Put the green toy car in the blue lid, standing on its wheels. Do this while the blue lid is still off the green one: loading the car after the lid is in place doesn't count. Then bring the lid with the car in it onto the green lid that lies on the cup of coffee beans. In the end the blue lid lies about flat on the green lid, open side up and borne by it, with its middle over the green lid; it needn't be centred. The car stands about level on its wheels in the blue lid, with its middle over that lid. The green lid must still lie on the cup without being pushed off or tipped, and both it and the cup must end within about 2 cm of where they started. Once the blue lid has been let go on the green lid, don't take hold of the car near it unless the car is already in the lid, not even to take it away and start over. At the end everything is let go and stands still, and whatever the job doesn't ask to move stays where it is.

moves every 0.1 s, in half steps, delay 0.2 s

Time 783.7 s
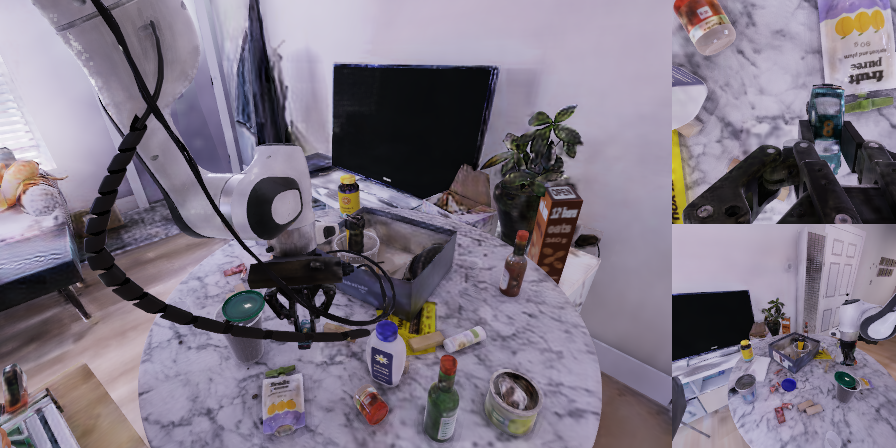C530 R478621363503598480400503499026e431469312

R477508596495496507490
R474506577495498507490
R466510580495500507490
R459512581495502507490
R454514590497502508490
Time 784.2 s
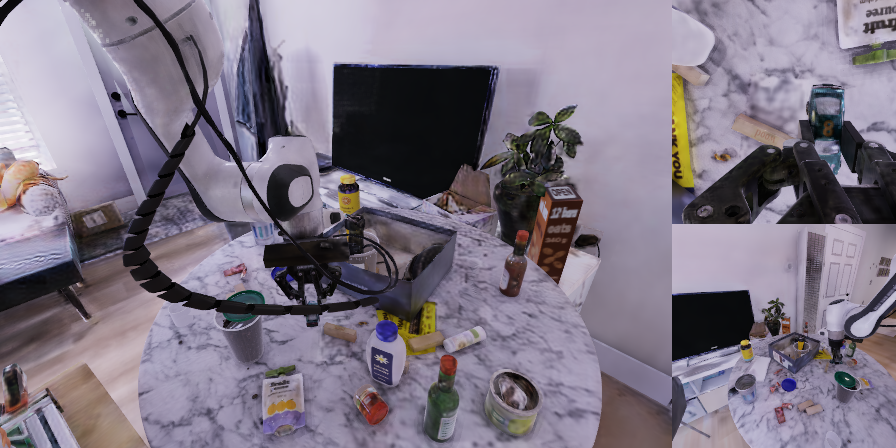C530 R478623376503598481400503496026e434473319

R457510572497502508490
R454512574495502505490
R452512578495502505490
R446512589495502505490
R453510572495500505490
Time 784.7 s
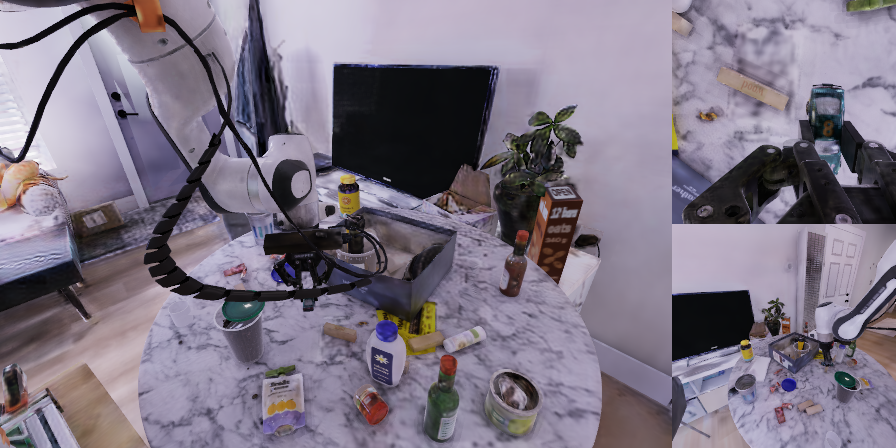C530 R474625390503598481400502497026e436478325

R450510573495500505490
R450512577495502505490
R446512587495502505490
R453510570495502505490
R450510573495500505490
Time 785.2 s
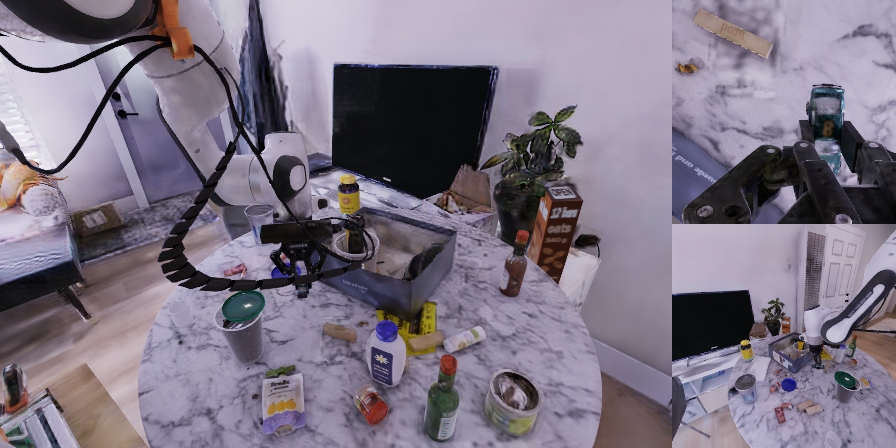C530 R469627403503598481400502497026e436484332

R450512577495500505490
R444512589495500505490
R449508571495500505490
R446510575495502507490
R446512579495502507490
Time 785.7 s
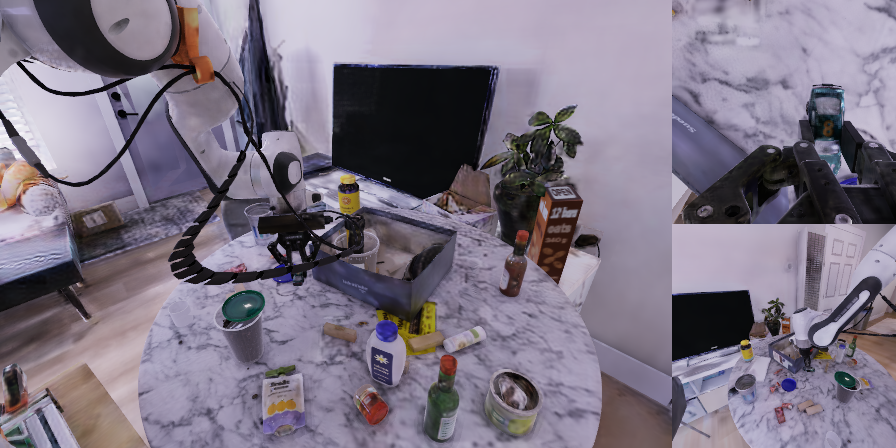C530 R465630417503598481400503496026e436491339

R445510583495502505490
R442518590495500505490
R440522588495500505490
R447522573495500507490
R454530564495500507490
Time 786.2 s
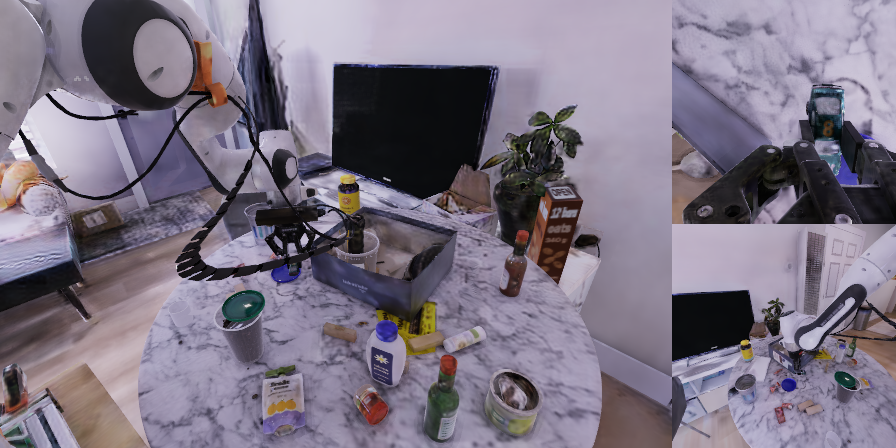C530 R460632430503598480400503497026e435499346

R458532548495500507490
R460532540495502505490
R461524531495502505490
R462518523495500505490
R465514519495500505490
